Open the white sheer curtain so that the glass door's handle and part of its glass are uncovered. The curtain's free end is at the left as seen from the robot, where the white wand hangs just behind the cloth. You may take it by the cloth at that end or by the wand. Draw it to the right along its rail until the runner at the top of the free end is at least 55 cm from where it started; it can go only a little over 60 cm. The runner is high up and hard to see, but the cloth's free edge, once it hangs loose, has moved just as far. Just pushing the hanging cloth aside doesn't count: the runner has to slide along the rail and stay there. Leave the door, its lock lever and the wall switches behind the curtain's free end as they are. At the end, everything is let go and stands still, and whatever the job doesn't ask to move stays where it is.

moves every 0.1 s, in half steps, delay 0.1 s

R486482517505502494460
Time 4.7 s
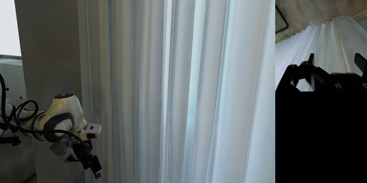C517 R453648456523597507436510576088e365545364

R475466533508504491460
R455444551512506484460
R449436560514506483468
R447430566515508481477
R451434565515508481486
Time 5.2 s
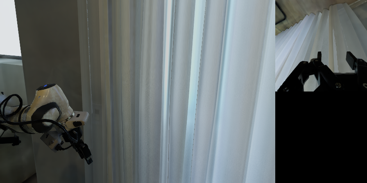C517 R442634470536592516441509580050e359548360

R455434564515508481495
R457432565515508481500
R460430569515508481500
R463430570514508479500
R467430571514508479500
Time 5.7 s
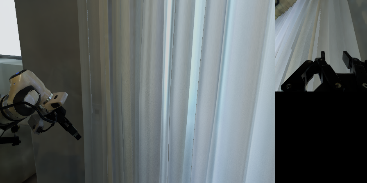C517 R431616488552581526448506585044e350552362

R468430573514508479500
R475430577515508481500
R479430580515510481500
R485432582515510481500
R490434585515508481500
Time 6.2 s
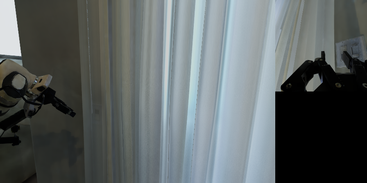C517 R423598508568566533454502589044e344554372

R501446571512506484500
R508458560509506487500
R506480532504504493500
R502494512
R499502498
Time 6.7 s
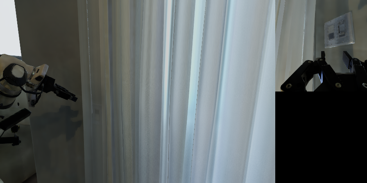C517 R424589520575557534458501591044e341556383

hold
hold
hold
R522500510
R544500522
R555500510
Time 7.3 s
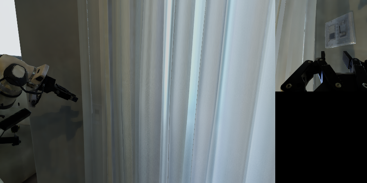C517 R428589521575557534458501591044e342555383

R548500492
R531500463
R524500455
R521500460
R520500477
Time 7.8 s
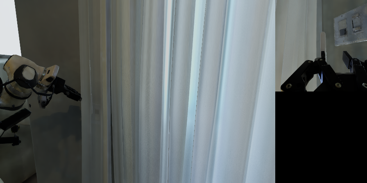C517 R437589514575557534458501591044e344554383

R522498491
R522498495
R517500501
R514500506
R515500508
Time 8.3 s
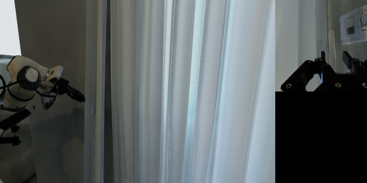C517 R442589513575557534458501591044e345553382

R516500510
R516498510
R511498509
R506498505
hold
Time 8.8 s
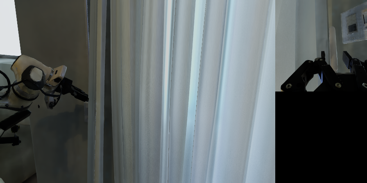C517 R445589514575557534458501591044e346552384

hold
hold
hold
R502500499500500500460
R506500498500500500460
R508500498500500500460
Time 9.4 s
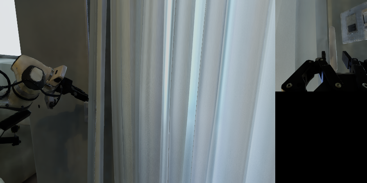C517 R445589514575557534458501591033e347552384

R506500498500500500468
R506500498500500500477
R508500498501500502485
R520500492501500502485
R533500486500500500485
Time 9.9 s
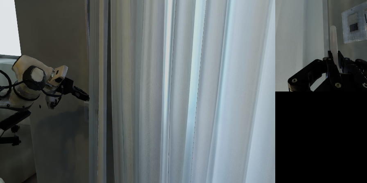C517 R447589514575557534458501591016e347552385

R552500480
R566500476
R573500473
R552500480
R549500481
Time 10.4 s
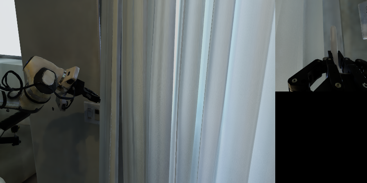C517 R461589508575557534458501591016e351550386

R554500479
R575500471
R557500480
R549500481
R552500480
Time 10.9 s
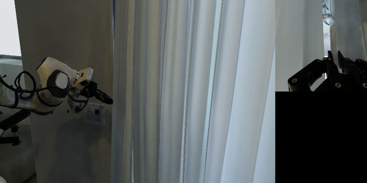C517 R474589503575557534458501591016e357547388

R575502471
R559502480
R549502483
R550502480
R573502471
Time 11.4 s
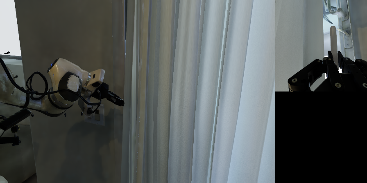C517 R490589496575557534458501591016e365544389

R558502478
R549502483
R552502480
R573502473
R559502480
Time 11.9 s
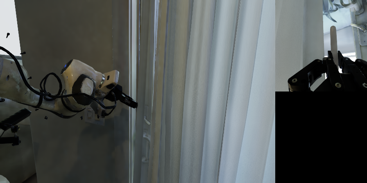C517 R506589490575557534458501591016e374542390

R549502483
R552502480
R575502471
R558502478
R549502483
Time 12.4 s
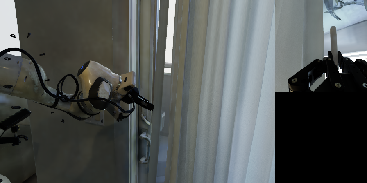C517 R519589485575557534458501591016e384541391

R550502480
R573502471
R558502478
R549502483
R553502482
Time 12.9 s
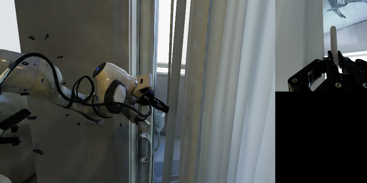C517 R531589481575557534458501591016e394541390

R575502473
R559502480
R549504483
R552504480
R575504471
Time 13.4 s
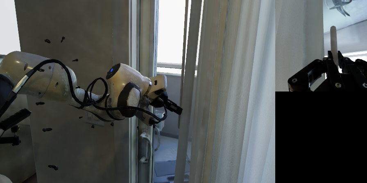C517 R545589475575557534458501591016e404542389

R558504478
R549504483
R552504480
R575504471
R557504480
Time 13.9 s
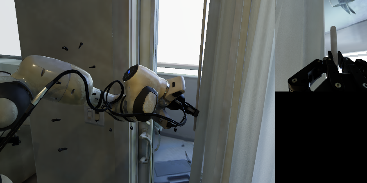C517 R561589468575557534458501591016e415544388

R549504483
R549504483
R560504477
R553504482
R528504489
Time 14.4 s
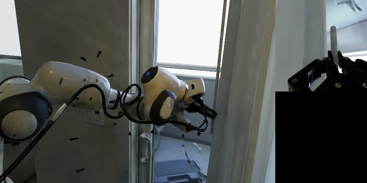C517 R574589464575556534458501591016e425548387

R522504491
R522504491
R524504490
R521504494
R517504495
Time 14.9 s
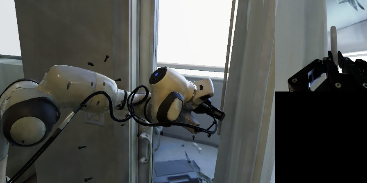C517 R579589462575557534458501591016e430550387

R517504495
R517504493
R517504493
R509506495
R506504498
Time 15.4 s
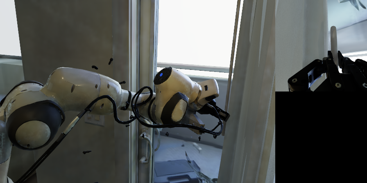C517 R582589461575557534458501591016e432552386

R502506499
R502506499
R502506499
R502504499
R502504499
R500504500
R498504501
R498504501
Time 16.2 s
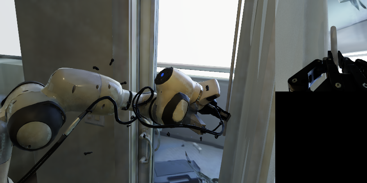C517 R582589461575557534458501591016e432552386

R498504501501498502540
R496504499501498502540
R485496498501500502540
R474476497501500498540
R456468505500500500540
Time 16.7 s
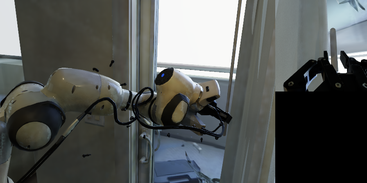C517 R580589460574557534458500591042e430551386

R450466513500500500540
R445458534500500500538
R445452544500502500529
R435450541500502500521
R429450528500502500512
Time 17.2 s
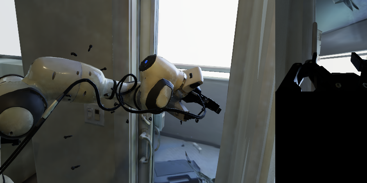C517 R566578469574557534458501591085e417545388

R421448501
R414446485
R426452470
R442464474
R475484487
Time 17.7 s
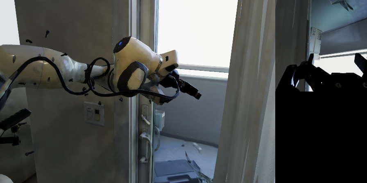C517 R548566466575557534458501591088e400541389

R493494496
hold
hold
hold
hold
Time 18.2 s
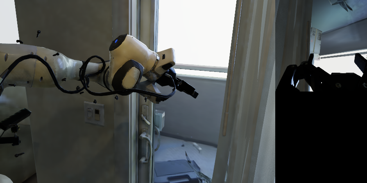C517 R547565466574557534458500591088e397540389

hold
hold
hold
hold
hold
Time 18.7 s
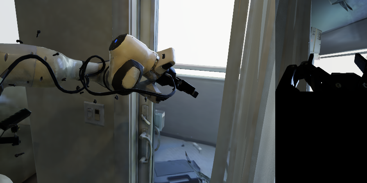C517 R547565466575557534458500591088e397540389

hold
hold
hold
hold
hold
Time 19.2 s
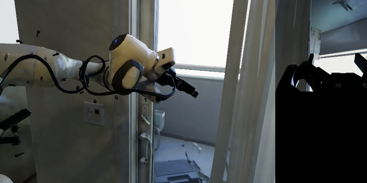C517 R547565466575557534458500591088e397540389

hold
hold
hold
hold
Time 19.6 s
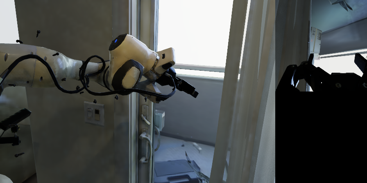C517 R547565466575557534458500591088e397540389

hold
hold
hold
hold
hold
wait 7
done
